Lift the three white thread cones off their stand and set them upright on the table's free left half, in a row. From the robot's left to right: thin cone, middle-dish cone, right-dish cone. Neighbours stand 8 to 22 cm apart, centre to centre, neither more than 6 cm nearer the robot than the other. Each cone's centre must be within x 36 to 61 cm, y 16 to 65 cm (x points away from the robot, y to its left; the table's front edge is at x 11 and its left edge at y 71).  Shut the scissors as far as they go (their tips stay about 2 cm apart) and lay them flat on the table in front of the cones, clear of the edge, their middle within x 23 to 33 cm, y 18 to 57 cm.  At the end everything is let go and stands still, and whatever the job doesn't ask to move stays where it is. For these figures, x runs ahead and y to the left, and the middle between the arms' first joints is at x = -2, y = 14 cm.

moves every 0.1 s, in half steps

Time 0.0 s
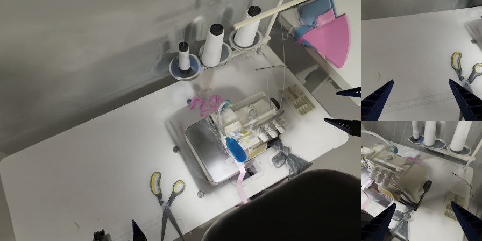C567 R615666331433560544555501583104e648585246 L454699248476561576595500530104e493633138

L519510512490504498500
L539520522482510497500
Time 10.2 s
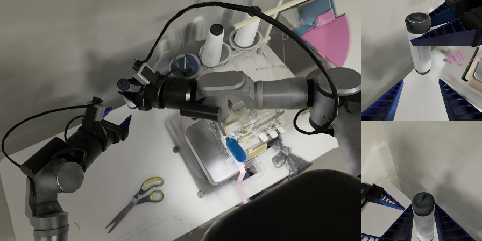C567 R457660344409527530531500595035e582615308 L456675331535544583592500461067e440646209

R497500497 L503498508
hold
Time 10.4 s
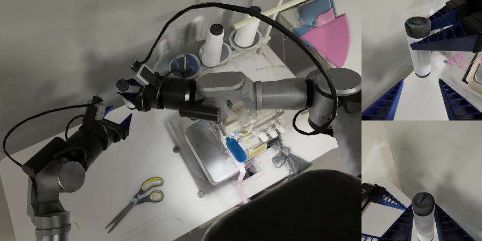C567 R456660344409527530531500595035e582615308 L456675332535543583592500461067e440647210

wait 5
L509502521
L519504540
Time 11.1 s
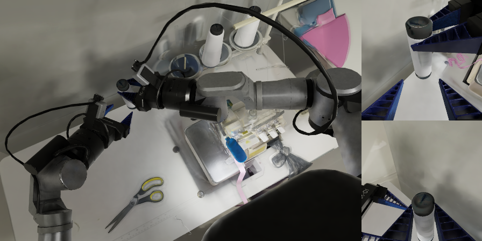C567 R456660344409527530531500595035e582615308 L457675335535543583592500462067e441647212

L527508552500502500496
L525512551
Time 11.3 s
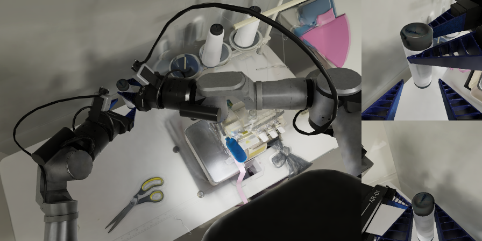C567 R456660344409527530531500595035e582615308 L460676340535543583592500461065e443646217

L519514540497500501492
L512514529499500502494
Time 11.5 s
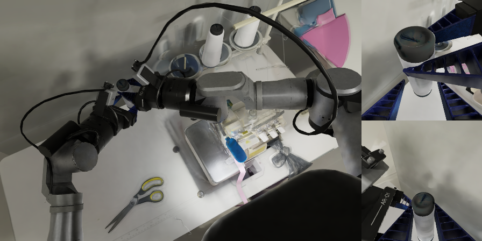C567 R456660344409527530531500595035e582615308 L461677344535543583592500461060e445645220

L508510518
L506508511
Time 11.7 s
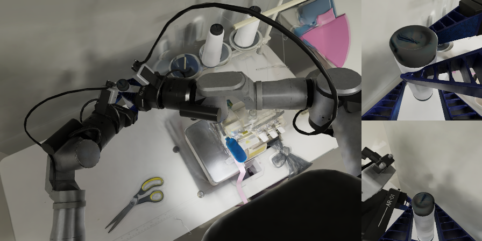C567 R456660344409527530531500595035e582615308 L462678345535543583592500462059e446645222

L504502506500502500460
L504500501498502499460
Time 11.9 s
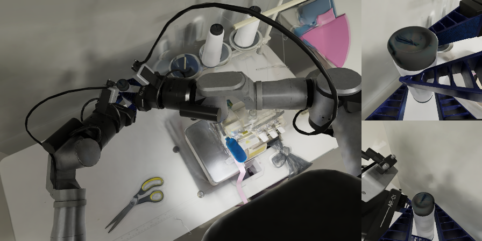C567 R456660344409527530531500595035e582615308 L462678346535543583592500461042e446645223

L500500500498500499460
L500502500499500502461
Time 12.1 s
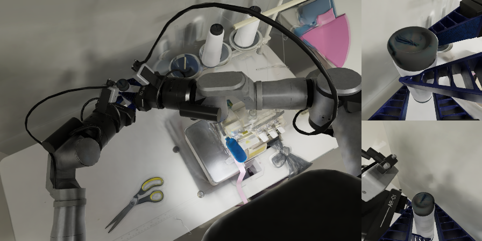C567 R457660344409527530531500595035e582615308 L462678346535544583592499461039e446645223

L500502500499500502461
L500500500500500500461
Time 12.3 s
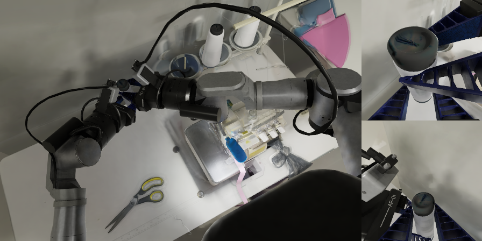C567 R457660344409527530531500595035e582615308 L462678346535544583592500461039e446645223

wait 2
R498500499500500500523
R498500499500500500523
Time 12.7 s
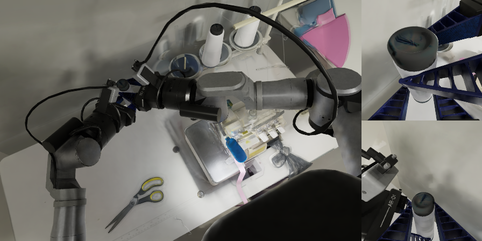C567 R457660344409527530531500595046e583615308 L462678346535544583592500461039e446645223

R521494496500500500520
R545486490
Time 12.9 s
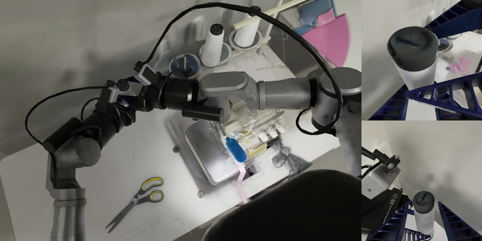C567 R459659343409527530531500595057e586615308 L462678346535544583592500461039e446645223

R580488510501502503500 L494522487
R598492529500504504500 L488544476500498500490
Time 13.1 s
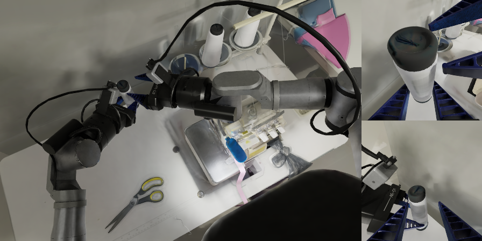C567 R468657345408526531532499595058e593614307 L462680344535543583592500461039e446646221

R603508561501510507508 L466562439498486499490
R590512577503510510508 L452558414498474499490
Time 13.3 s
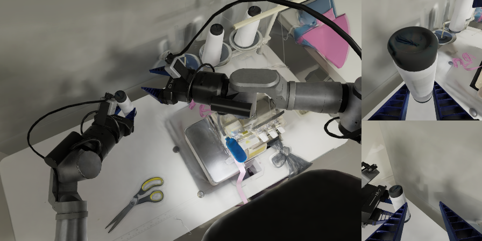C567 R478657351408523533534499594063e601617304 L457687338529544585595500468039e447649213

R594520589501514507510 L444550398500468500490
R598518593502520505506 L445538396502468501490
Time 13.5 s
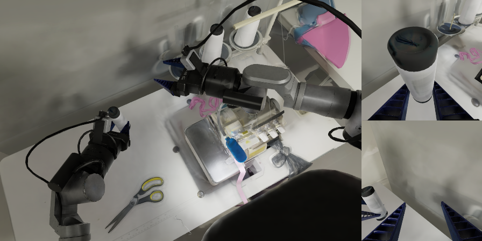C567 R487659360410520538539499592069e605620300 L452692327519544588598500479039e449654201

R600518583500528504508 L441536395500466500490
R603518578500534504506 L441534395501464498490
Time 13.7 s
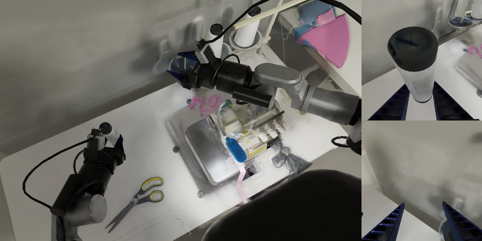C567 R498661369414518548549500587074e609623297 L445696316508544589600500491039e454657190

R605518572499540502508 L443534395501464498490
R608516569497548501506 L440538392500464500490
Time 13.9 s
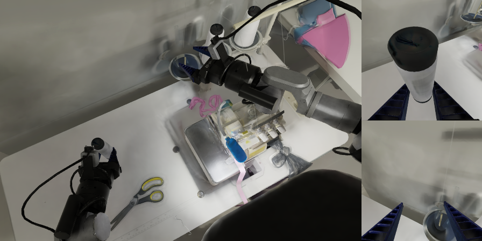C567 R509662377423518561562500578079e612627292 L439699305496544590600500504039e461658181

R607512560498552499507 L442548397500464500490
R607512551498554499505 L445560400501462498490
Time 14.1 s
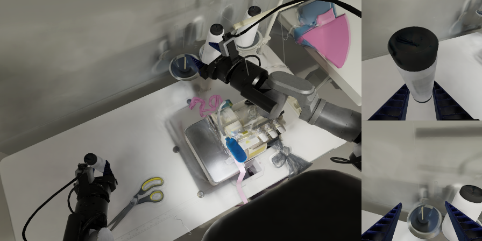C567 R521664383437519575577500564083e614631288 L433704295484543589598501517039e468658174

R596508545498552499506 L459572424501466498490
R588508539498548499500 L471586443498472499490e545504496
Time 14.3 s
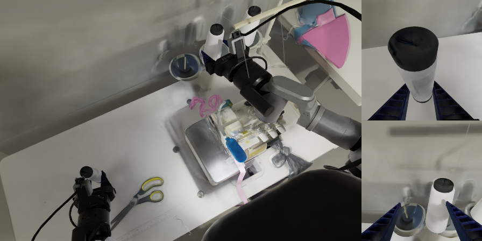C567 R531665388452520586587500549086e613635285 L429712288474542587596500529039e474658171

R562504529498534499500 L486568471498484499490e517504507
R540504518498522499500 L498552484497492497490
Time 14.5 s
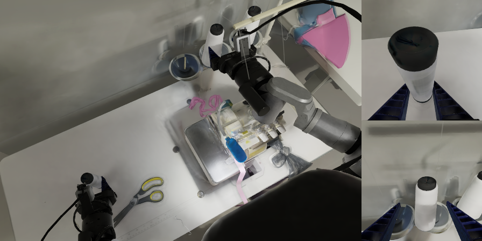C567 R537665391462521590592500539087e612637284 L428718285470543585594500533039e476659172

R517500507500510500500 L500534496
L500526500
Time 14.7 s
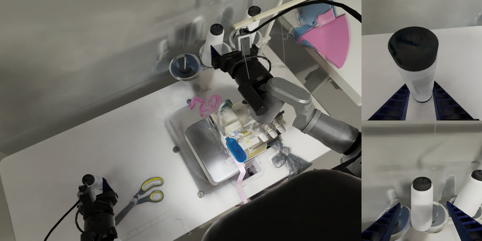C567 R538665391465521591593500536087e612637284 L428721285469544584594500534039e476659173

L499516502
L500510500
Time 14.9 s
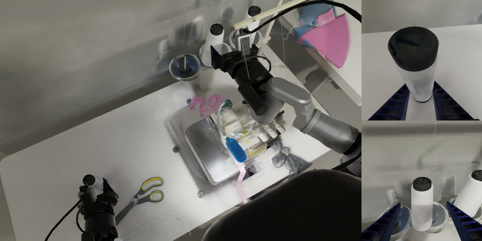C567 R538665391465520591593500536087e611637284 L428723285469544584594500534039e475659173

L502504501500500500527
L500502500500500500528
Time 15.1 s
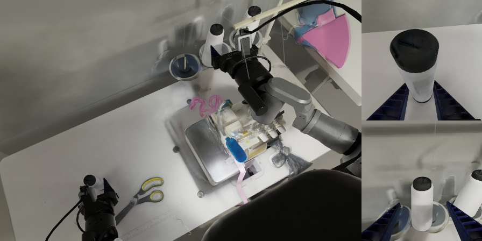C567 R538665391465521591593500536087e611637284 L428723285469544584594500534051e475659173

L499500502500500500523
L502502501500500500505
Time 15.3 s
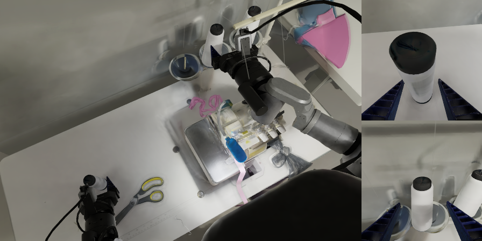C567 R538665391465521591593500536087e611637284 L428723285469544585594500534065e475659174

hold
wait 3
R490512520 L508492480
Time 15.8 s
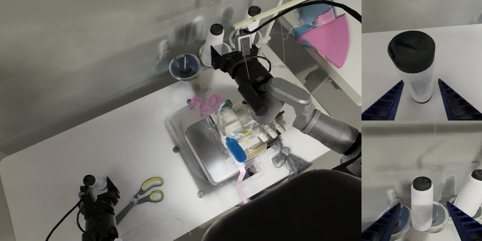C567 R538666392465521591593500536087e611638284 L428723285469544585594500534065e475659173

R482524540 L514482460
R476526555500500500496 L517474440
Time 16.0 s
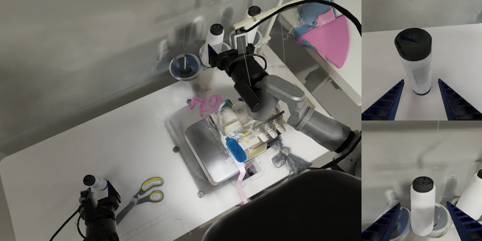C567 R535668396465521591593500536087e606639286 L430721280469544584594500534065e477657168

R476524559 L518466434500502500500
R481516548500500500489 L510456433496510499500
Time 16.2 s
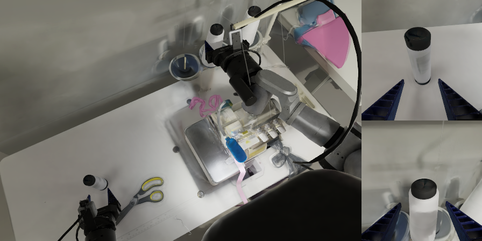C567 R533671402465521591593500536082e601639288 L431718273471545585594500533065e477654161

R486510535500500500491 L500446435494516500500
R491504522500500500495 L489436442493520501500
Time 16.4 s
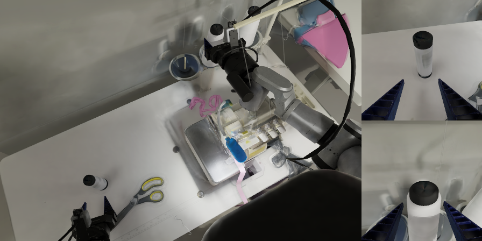C567 R532672405465521591593500536076e598639290 L431712266476547585596500527065e470647152

R494500515 L485438445490524498500
R497498507500500500460 L480434447490526498500
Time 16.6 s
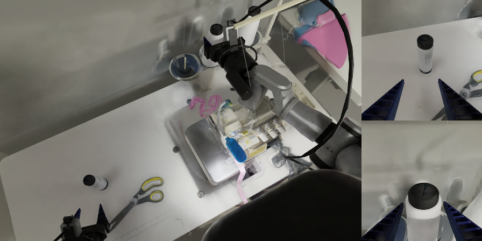C567 R532672406465521591593500536069e596639291 L429705261484550585598500518065e459638146

R497498503500500500460 L478434446491526501500
R497498501500500500460 L486450460494520500500
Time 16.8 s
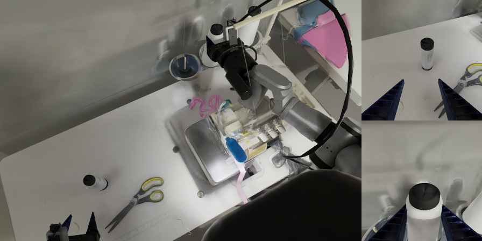C567 R532672406465521591593500536055e596639291 L426699256491552585600500510065e446625142

R497498501500500500460 L492468471494514500500
R497480501500500500460 L500486485496506499500
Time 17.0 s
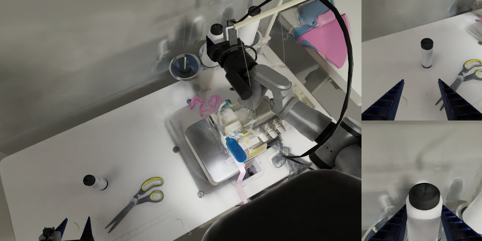C567 R532672406465521591593500536055e597638291 L425696253495554584600500506065e440617142

R497464501500500500460 L502496494
R495418502
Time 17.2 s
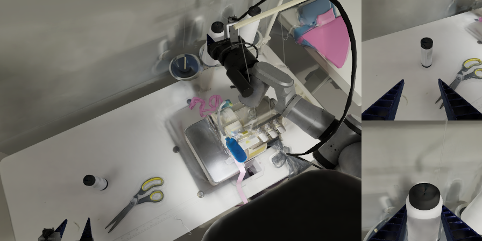C567 R532668406466522591594500535055e599636293 L425696253495554584600500506065e439616142

R495384502
R490392503
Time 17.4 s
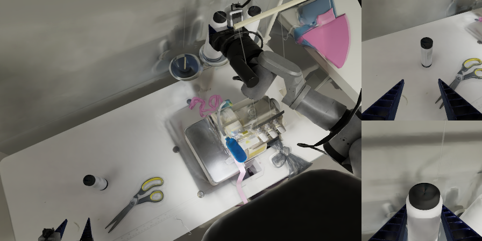C567 R532656406466522591594500535055e602630295 L426696253495554584600500506065e439616142

R492426499
R496466499
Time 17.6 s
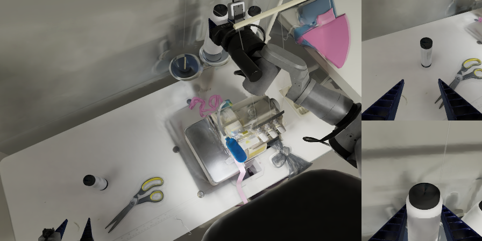C567 R532651406465522591593500536055e604628297 L426696253495554584600500506065e439616142

R497482501
R497496501
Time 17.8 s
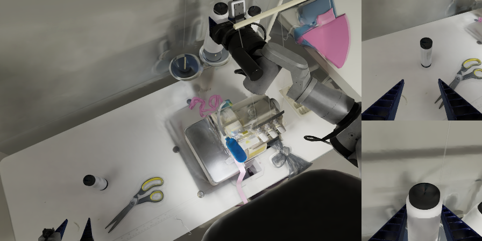C567 R532650406465521591593500536055e604627297 L426696253495554584600500506065e439616142

R497496501
R497496501
R497496501
R497496501
hold
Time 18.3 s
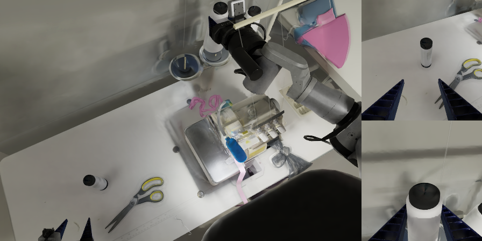C567 R531650406465521591593500536055e604627297 L426696253495554584600500506065e439616142

hold
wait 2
R478500485500492500490
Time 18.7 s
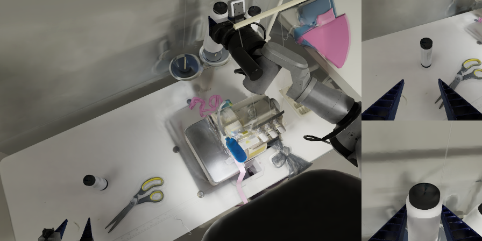C567 R531650406464521591593500537055e604627297 L426696253495554584600500506065e439616142

R455500471500484500490
R423500450500474500490
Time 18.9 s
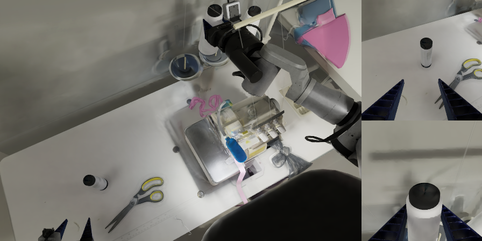C567 R525650402458521588590500543055e604627297 L426696253495554584600500506065e439616142

R405500436500468500490
R392498425499466502490
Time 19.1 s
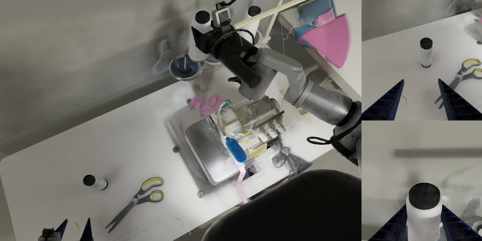C567 R514650395447521582584500554055e604627297 L426696253495554584600500506065e439616142

R395498424500466500490
R399500412500468500490
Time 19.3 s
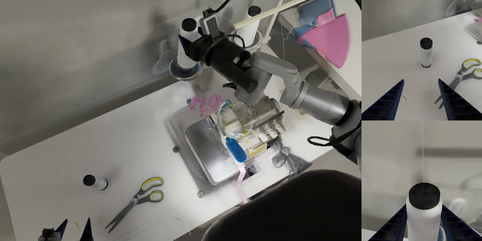C567 R504650387438521576577500563055e603626298 L426696253495554584600500506065e439616142

R405500404500472500490
R416504393499476502490
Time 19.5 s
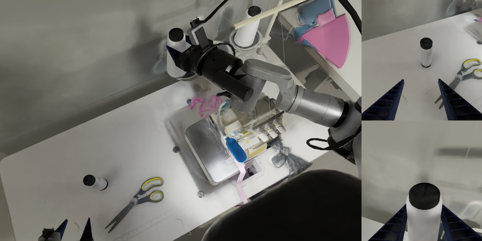C567 R494650377431521569571500571055e601628298 L426696253495554584600500506065e439616142

R426504389499480502490
R442510382498488499490
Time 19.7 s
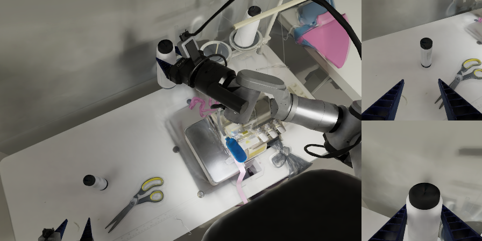C567 R487650366427521565567499575055e600631296 L426696253495554584600500506065e439616142

R451510375498492499490
R458510369499492502490
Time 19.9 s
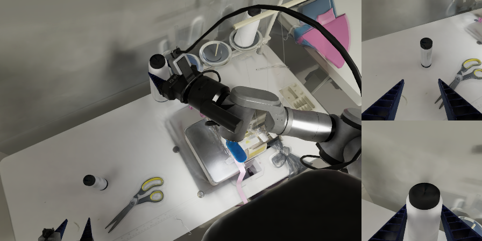C567 R482651353425521563565499576055e598635293 L426696253495554584600500506065e439616142

R464512369
R466514370
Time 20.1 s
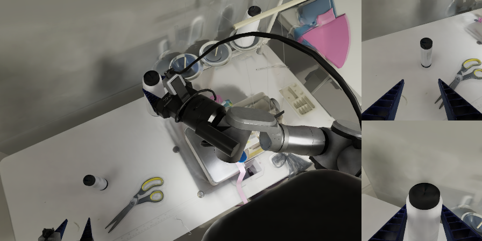C567 R478652340425520563564499577055e596641288 L426696253495554584600500506065e439616142

R467512368497496501490
R466516370496494500490
